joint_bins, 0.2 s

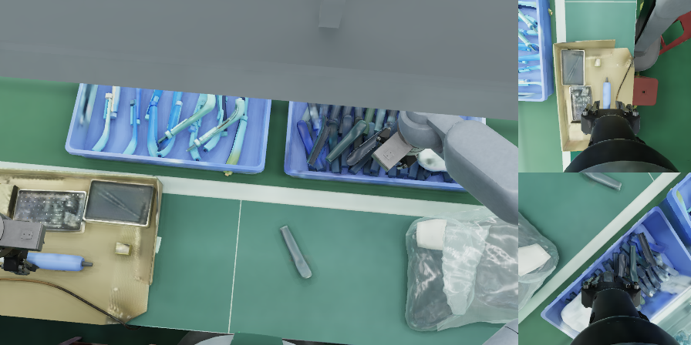R joints -140 -44 90 88 1 7 -60, 531 -248 59, 11 1 -99, 67 74 8, 25. L joints 154 -20 -119 -124 3 17 85, 229 454 127, 0 4 -100, -100 -2 0, 48. Camera 115 -4 1154, 31 3 -95, 10 -99 0

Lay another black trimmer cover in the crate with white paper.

124 126 127 126 126 127 133 0 128 128 128 128 128 128 128 121
